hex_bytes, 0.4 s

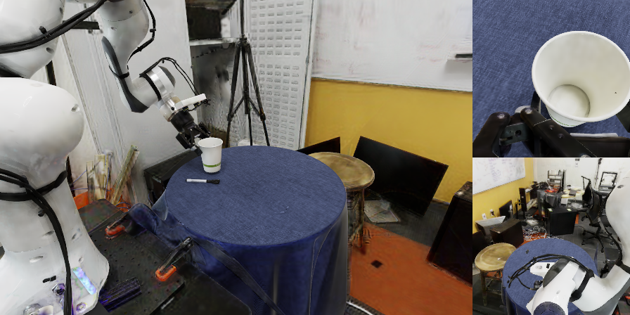R -121 390 849, 62 70 -34, -47 -2 -88, 77. Camera 475, -2 45 89, 100 3 0

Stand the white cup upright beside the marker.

7FA7FD8008207F4801000
